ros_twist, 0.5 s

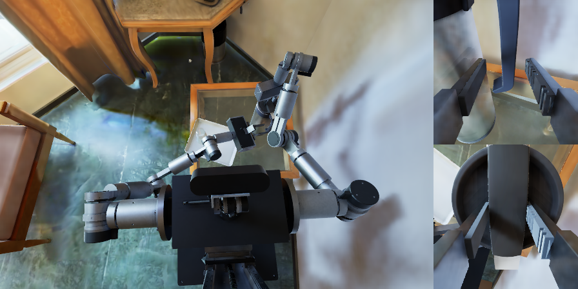R 468 -232 313, 1 0 -100, 29 -96 0, 32. L 377 -215 212, 27 -89 -38, -96 -28 -2, 36. Camera -26 19 1281, 30 0 -95, -5 -100 -2

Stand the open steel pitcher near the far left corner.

right_twist: {linear: {x: 0.000, y: 0.000, z: 0.000}, angular: {x: 0.00, y: 0.00, z: 0.00}}
right_gripper: {position: 0.000}
left_twist: {linear: {x: 0.020, y: -0.081, z: -0.037}, angular: {x: 0.00, y: 0.02, z: 0.00}}
left_gripper: {position: 0.035}
